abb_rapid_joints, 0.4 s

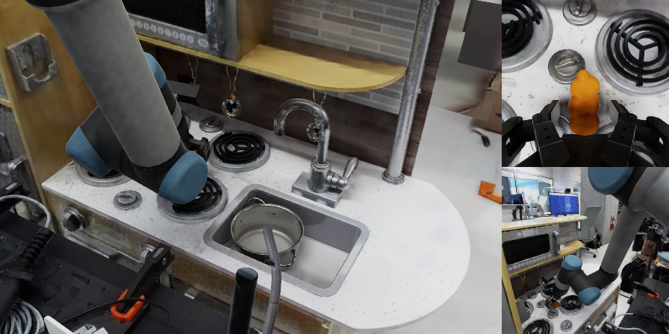R joints -186 -33 105 -188 -83 -16, 678 100 27, 42 9 -90, 20 -98 0, 60. Camera 21 -460 701, 66 40 -63, 52 -85 0
MoveAbsJ [-185.7,-32.5,105.5,-187.6,-82.5,-15.9], vmax, fine, tool0;
g_MoveTo 60.0;

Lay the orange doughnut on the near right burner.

MoveAbsJ [-185.5,-31.7,104.5,-187.8,-82.7,-15.6], vmax, fine, tool0;
